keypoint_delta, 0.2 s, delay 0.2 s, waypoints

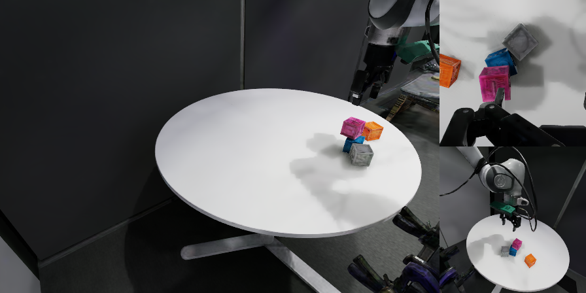R 425 319 684, -2 100 0, -84 -2 -54, 88. Camera 533, -2 56 83, 100 4 0

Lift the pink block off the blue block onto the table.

R523540552495501500494498501
